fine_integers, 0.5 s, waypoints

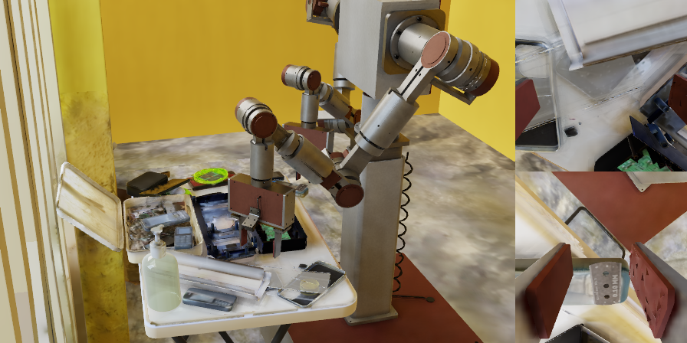R 216 -19 43, 7 9 -99, -71 70 1, 35. L 480 433 100, 2 1 -100, 66 -75 1, 84. Camera 827 1713 882, -24 -88 -41, -97 26 0
21633,-1915,4305,-11766,28022,781,3531,47961,43343,10032,-29369,-11118,-361,8400

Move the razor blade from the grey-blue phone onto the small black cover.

21837,-1513,2678,-11778,28032,781,3414,47961,43343,10032,-29380,-11114,-364,8400
